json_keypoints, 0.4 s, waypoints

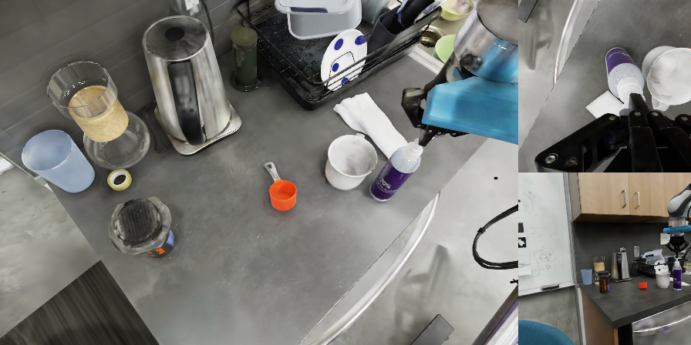R 422 -56 212, 0 0 -100, 85 53 0, 0. Camera 379 322 643, 34 -30 -89, -66 -75 0
{"arm": {"points": [422.0, -55.2, 331.7, 413.4, -61.0, 211.7, 430.4, -50.5, 211.6]}}

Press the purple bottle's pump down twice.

{"arm": {"points": [421.3, -55.3, 357.9, 412.5, -61.0, 238.0, 429.5, -50.5, 237.9]}}
